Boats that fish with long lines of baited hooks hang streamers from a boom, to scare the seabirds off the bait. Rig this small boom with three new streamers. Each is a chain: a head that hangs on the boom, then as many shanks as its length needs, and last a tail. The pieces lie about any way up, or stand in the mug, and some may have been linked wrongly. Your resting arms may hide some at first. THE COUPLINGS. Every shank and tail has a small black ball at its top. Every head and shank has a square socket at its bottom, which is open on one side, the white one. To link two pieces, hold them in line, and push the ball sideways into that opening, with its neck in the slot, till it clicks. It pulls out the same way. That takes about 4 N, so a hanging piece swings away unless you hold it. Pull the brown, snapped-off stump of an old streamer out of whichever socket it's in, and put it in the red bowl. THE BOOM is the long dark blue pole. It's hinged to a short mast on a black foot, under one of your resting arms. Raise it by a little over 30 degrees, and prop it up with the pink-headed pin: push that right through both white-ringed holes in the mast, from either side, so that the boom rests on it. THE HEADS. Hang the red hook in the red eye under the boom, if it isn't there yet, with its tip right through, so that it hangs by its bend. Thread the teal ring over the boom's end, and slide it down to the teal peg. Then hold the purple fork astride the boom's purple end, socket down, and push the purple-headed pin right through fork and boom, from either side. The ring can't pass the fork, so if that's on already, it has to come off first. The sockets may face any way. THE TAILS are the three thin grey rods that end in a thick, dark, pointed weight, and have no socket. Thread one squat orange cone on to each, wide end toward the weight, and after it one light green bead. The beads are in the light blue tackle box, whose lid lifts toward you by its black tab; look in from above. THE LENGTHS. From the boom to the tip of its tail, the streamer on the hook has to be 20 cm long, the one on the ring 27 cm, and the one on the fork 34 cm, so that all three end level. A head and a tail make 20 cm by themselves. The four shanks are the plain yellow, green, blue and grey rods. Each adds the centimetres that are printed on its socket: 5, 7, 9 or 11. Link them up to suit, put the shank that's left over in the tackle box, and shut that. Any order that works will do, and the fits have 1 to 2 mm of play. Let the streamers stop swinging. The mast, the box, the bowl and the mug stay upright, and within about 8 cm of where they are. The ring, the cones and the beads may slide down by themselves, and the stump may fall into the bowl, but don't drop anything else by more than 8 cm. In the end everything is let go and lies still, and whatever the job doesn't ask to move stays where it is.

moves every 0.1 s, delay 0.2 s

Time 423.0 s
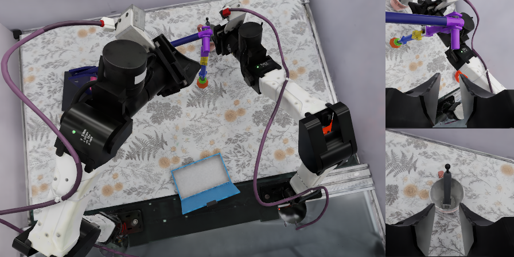C580 R519690369461539584591499542035 L498623308549548573570428501028

R489495512503506501500 L496503490
R494494509502504501500 L496503491
R497493507502503501500 L497504494
R497492507502502501500 L499505497
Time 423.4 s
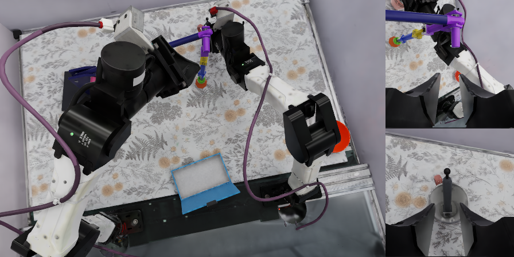C580 R515692372468539586593497536035 L497622306549549572570428501028

R497493506502502501500 L500505500
R497494505502502501500 L501504501
R497495504 L501502501
R497496502 L501501502
